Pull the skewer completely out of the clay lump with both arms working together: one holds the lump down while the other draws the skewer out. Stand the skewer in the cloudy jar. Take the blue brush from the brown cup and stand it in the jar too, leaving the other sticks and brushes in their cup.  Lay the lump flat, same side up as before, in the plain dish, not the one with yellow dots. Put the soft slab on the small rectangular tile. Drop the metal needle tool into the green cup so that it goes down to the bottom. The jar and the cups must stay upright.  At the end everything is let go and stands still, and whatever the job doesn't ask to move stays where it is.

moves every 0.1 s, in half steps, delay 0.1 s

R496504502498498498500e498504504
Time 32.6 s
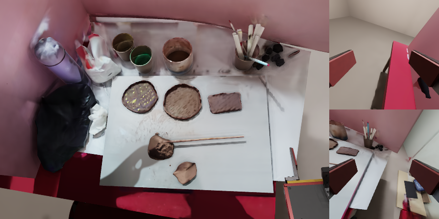C571 R565646275506539592596473505092e577640133 L353643309504538592597475506092e352653172

R476526504492494497500e491512517 L504500502
R457540511485490493500e486522535 L504498502
R439550518479484487500e480532556 L504498502
R421554524477478484500e475536572 L504498502
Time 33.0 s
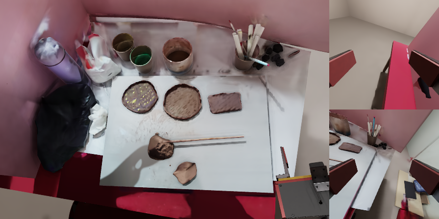C571 R559650277503545589594468513092e576643139 L353643309504538592597475506092e352653172

R405556525475472482500e470538584
R393554521472466476500e469536598
R387546518472460472500e468532611
R387538514474454468500e466524617
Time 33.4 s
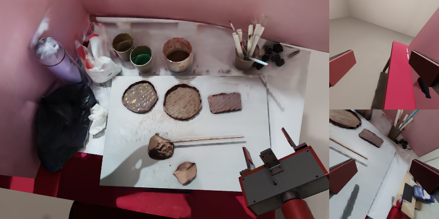C571 R539661282493562579581457540092e570650159 L353643309504538592597475506092e352653172

R390528510475450464500e464516621
R402518503477450461500e464508623
R416510498479450461500e468498619
R433502493481452459500e470490612
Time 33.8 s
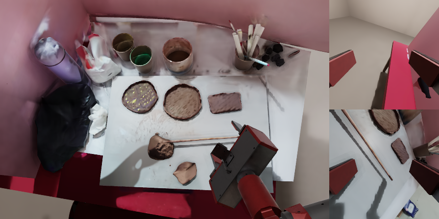C571 R518666284487577562545449573092e563653184 L353643309504538592597475506092e352653172

R449496492483458461500e471486602
R463494491486464465500e474482588
R477492492488470471500e481482570
R485494493490478479500e485486549
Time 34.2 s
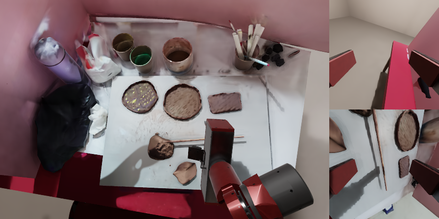C571 R509665283494587549507451587092e558650205 L353643309504538592597475506092e352653172

R491498493495488486500e492492527
R496502494498496494500e497498508
R496506494
R496506494
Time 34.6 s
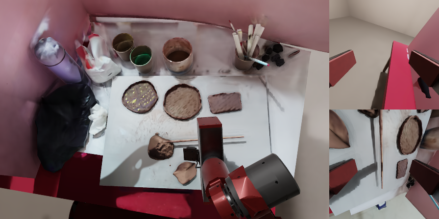C571 R507664283497588547496453588092e557648211 L353643309504538592597475506092e352653172

R498506494
R498506494
R498504496
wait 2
L504502500498502498500e488500501
L518508497494510494500e458498507
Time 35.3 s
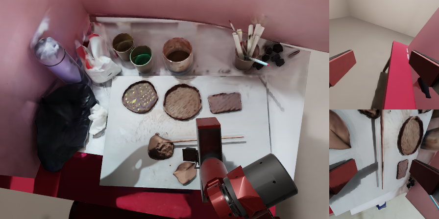C571 R507664282497589546496454589092e557648211 L353643309504539592597475506092e350653172

L535516490487520491500e419496514
L547526479479528487500e383486524
L551538460469534490500e358474534
L548548439460536495500e343458545
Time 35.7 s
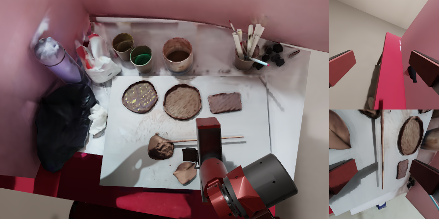C571 R507664282497589546496454589092e556648211 L361648306522549584594467495092e332650176

L536556415452536499500e339440551
L517558395448534506500e347424553
L492556382447530512500e361414554
L472548382449524518500e381410552
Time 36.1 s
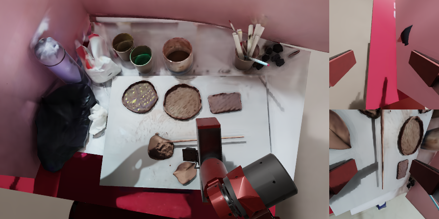C571 R507664282497589546496454589092e556648211 L368660286540575552591462484092e300637187

L460534392455518519500e407416549
L460520417465514516500e434432537
L472510450481508511500e463458523
L489502483494502504500e486484507
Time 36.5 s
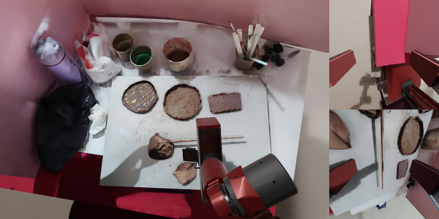C571 R507664282497589546496454589092e556648211 L361666265535591523593468483092e282622196

hold
hold
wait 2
L509506491496498498500e506508504
L536516469486496495500e528530506
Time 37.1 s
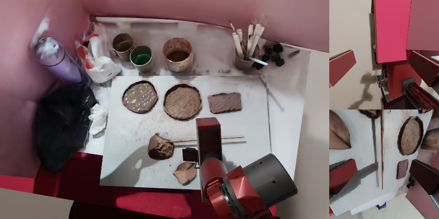C571 R507664282497589546496454589092e556648211 L360667264534592521594468484092e281622197

L570524445473494492500e557560514
L603524425463494489500e586580524
L626512411461498489500e611588532
L642494406461504491500e631586543
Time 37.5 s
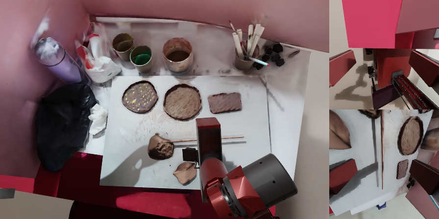C571 R507664282497589546496454589092e556648211 L377671250540592501592460497092e295633201

L642476410466510494500e648576556
L629460421476516500500e653558560
L608452434484518503500e649540560
L583452450492518505500e630522551
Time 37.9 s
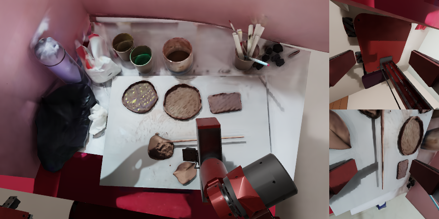C571 R507664282497589546496454589092e556648211 L405666230540589476591459500092e325648211

L560460468498516504500e601510539
L535476484500510502500e560502524
L512492495e519500507
hold
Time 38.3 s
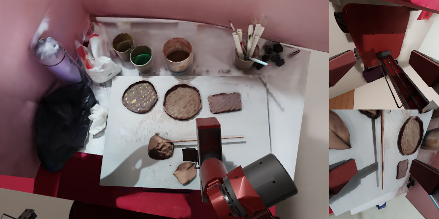C571 R507664282497589546496454589092e556648211 L416659224535589471592461492092e344651219

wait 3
L509500507500496500500e506500500
L530506526500486500500e524502500
L557512548500474502500e544502503
L579514571500462504500e567500507
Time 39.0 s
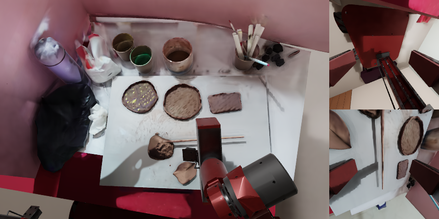C571 R507664282497589546496454589092e556648211 L421661227536589473592462498092e348651219

L596514589498454502500e585498508
L605514601496450502500e597492509
L610512607494446504500e609484510
L610510609494444504500e615476510
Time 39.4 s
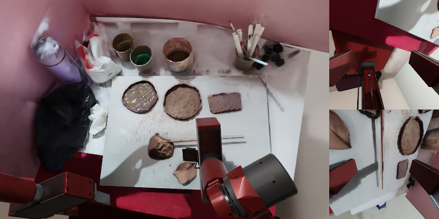C571 R507664282497589546496454589092e556648211 L441665247541590485588466533092e366649221

L607506603494448504500e615470508
L601502591492452505500e611462508
L592498578492456505500e605458505
L583496562494462504500e594456501
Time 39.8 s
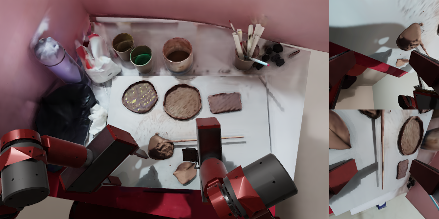C571 R507664282497589546496454589092e556648211 L464667269540592496570472566092e390643223

L573494547494468504500e580456500
L560494532494476502500e566460499
L544494521496484502500e548470499
L525496510498492502500e528482500
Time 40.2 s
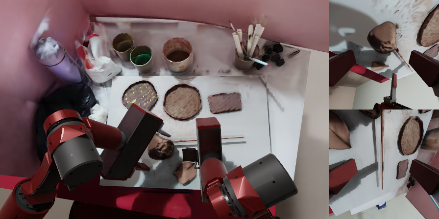C571 R507664282497589546496454589092e556648211 L478666278537593501554477581092e406634223

L508498503e510494499
hold
hold
hold
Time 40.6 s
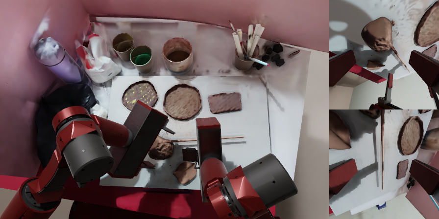C571 R507664282497589546496454589092e556648211 L480666279537593501552478582092e409632223

hold
R500508504500500500460 L500506502500500500460
R501514508500500500460 L502512502500500500460
R500516506500500500460 L502514500500498500460
R500516506500500500465 L500512500500498500460
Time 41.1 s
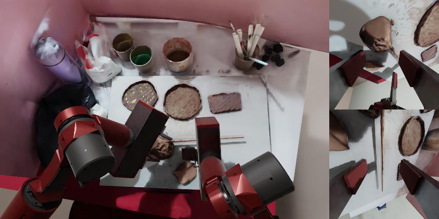C571 R506666283497589546496454589045e557649211 L481667279537593502552478582046e409633223

R500514506500500500485 L500510500500500498465
R500512504500500500495 L500510500498500500479
R500510504 L500510500
R500510504 L500508502
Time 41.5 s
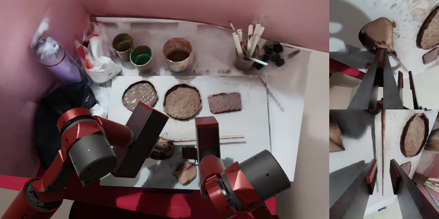C571 R506669284497589546495454589021e557649209 L480669279537593501552478583000e409633223

R500508504 L500508502
R500508504 L500506500
R500508504 L500506500
R500506502 L500506500
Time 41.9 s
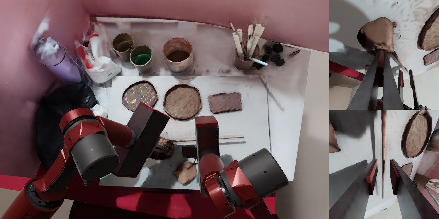C571 R506671285497589546495454589021e558649209 L481670280537593501551478583000e408633223

R500506502 L500506500
R500506502 L500506500
R500506502 L500506500
R500506502 L500504500
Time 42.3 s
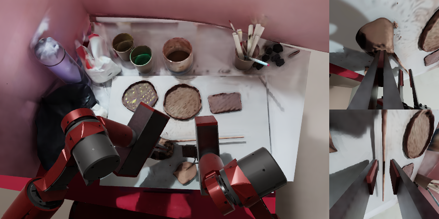C571 R506672285497589546495454589021e558649208 L481671280537593502551478583000e408633223

R500506502 L500504500
R500506504 L500506500
R502506504 L500506500
R502506502 L500506500
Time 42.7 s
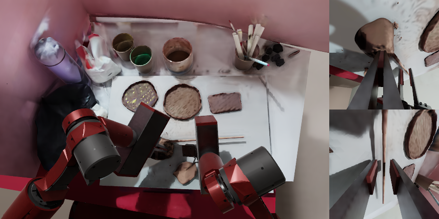C571 R507673286497589546495454589021e558649208 L481672280537593502551478583000e408634223

R500506502 L500506500
R498504502498500500479
R500500500498500500480
hold
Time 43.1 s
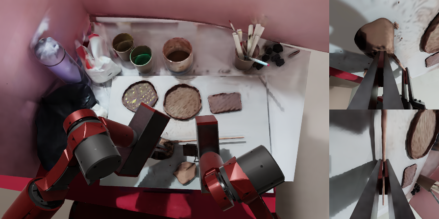C571 R507675286497589545496455589002e558649208 L481673280537593502551478583000e408634223

hold
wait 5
R512500501
R524502500
R528502502
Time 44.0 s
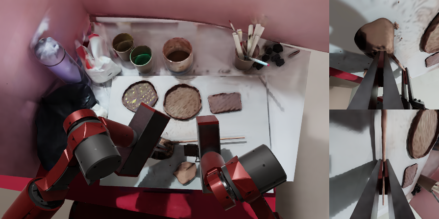C571 R508675286497589545495455589002e560649208 L481673280537593502551478583000e408634223

R528500502
R528500502
R528500502
R528500502500502500499
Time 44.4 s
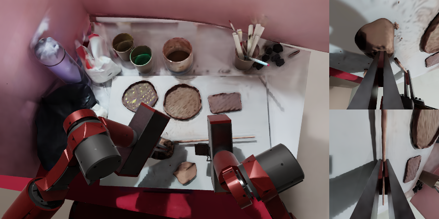C571 R515675287498589545495455589002e564649207 L481673280537593502551478583000e408634223

R522500500
R514464501 L500472500500500498530
R510426501 L502444500500500498530
R508412503 L500436500500500500512
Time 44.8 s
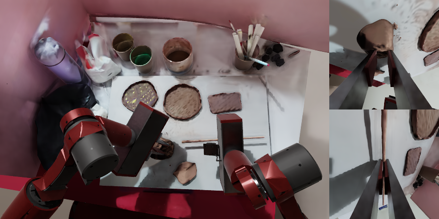C571 R519670286498590544496456590002e566648208 L480670280537593501551478583024e408633223

R508412501 L502434500
R504450502 L502464500
R500488502 L502490500
hold
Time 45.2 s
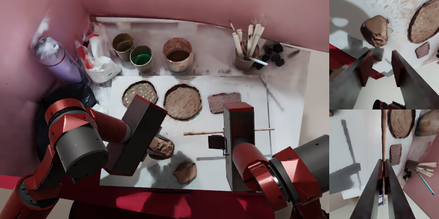C571 R521656287498589546496454589002e565645218 L481660280538592501551478583030e412630225

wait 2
L495502508502502502500e498498504
L482506529506504506500e499494512
L466510555509506509500e501488520
L449512576511508515500e502482530
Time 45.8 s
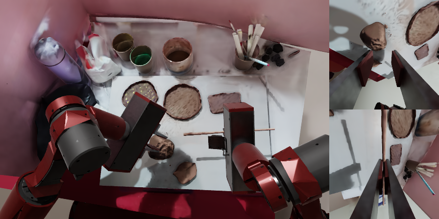C571 R521656287498589546496454589002e565645218 L478661284535594503554478581030e412629226

L436510589514510521500e501476538
L426508595514514523500e501472542
L416506596514518525500e501468544
L414500592510520525500e503466544
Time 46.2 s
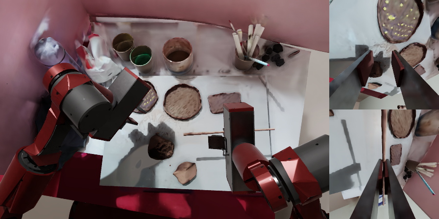C571 R521656287498589546496454589002e565645218 L463664303520598509566480572030e412624234

L416496582506520526500e503462544
L419492572506522524500e503464538
L428490559501522520500e504464534
L439490546499520518500e504466532
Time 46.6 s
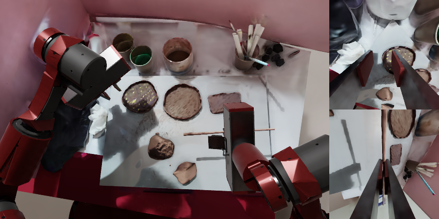C571 R521656287498589546496454589002e565645218 L444664319503599511581491559030e412617243

L450488536499518516500e504472524
L466490524499512510500e503478518
L483492513498506506500e501486510
L494498504e500494504
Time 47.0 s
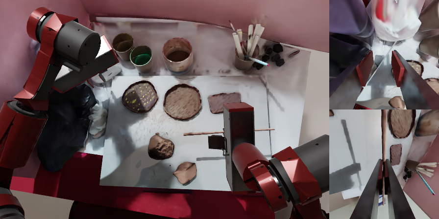C571 R521656287498589546496454589002e565645218 L435662326494599510587500549030e413611248

hold
hold
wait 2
R494496506502500504499e496500500
R478486526505500512499e482500503
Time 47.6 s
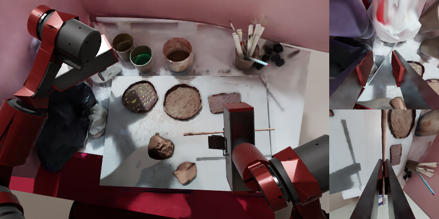C571 R520656287498589546496454589002e564645218 L435662326493599510588501548030e413610248

R457470551509500519499e463498511
R441452572514500529499e445498514
R430436589517500537499e431494515
R425424601519502545499e419490518
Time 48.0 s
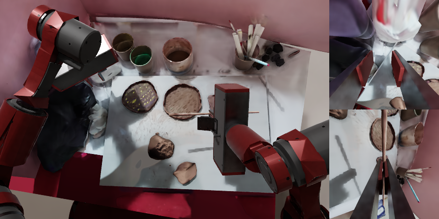C571 R511648299482583553505447585002e555644219 L435662326493599510588501548030e413610248

R428410611522506551499e409486516
R436404615522508555499e401480515
R448406616520512557499e397474511
R462412613518518559499e394468507
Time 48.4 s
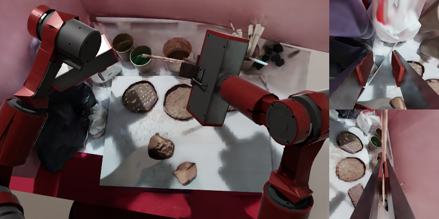C571 R497629324457561566531441574002e536641222 L435662326493599510588501548030e413610248

R473426606518520559499e396464501
R485448597514524557499e400458497
R490472587506526556499e403454495
R491498575502526552499e409452494
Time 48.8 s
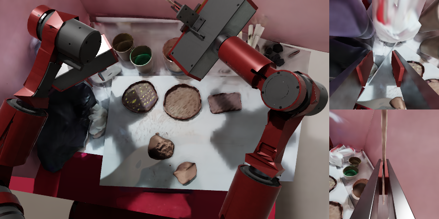C571 R493615347449531581566454559002e514633223 L435662326493599510588501548030e413610248

R490520561497528546499e417452488
R483538543493526541499e427454487
R476548530488522535499e437456486
R473552518488518529499e447462488
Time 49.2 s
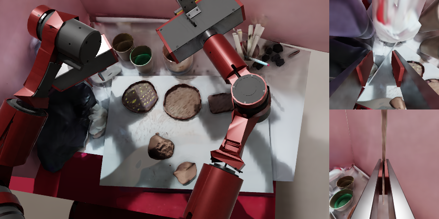C571 R491621360459518589588482544002e497623220 L435662326493599510588501548030e413610248

R472548508490514523499e459468487
R476538504491512517499e471478490
R484522501495506508499e483488493
R494508498e494494498
